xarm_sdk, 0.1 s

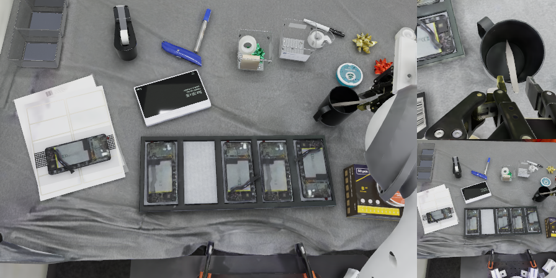R 558 -277 118, 12 43 -89, 97 -26 0, 31. Camera 154 182 899, 35 -7 -93, -1 -100 7
arm.set_servo_cartesian([557.9, -277.5, 117.9, 180.0, -26.7, 75.0])
arm.set_gripper_position(300)

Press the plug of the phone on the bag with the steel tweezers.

arm.set_servo_cartesian([557.8, -277.5, 117.7, 180.0, -26.7, 74.9])
arm.set_gripper_position(0)
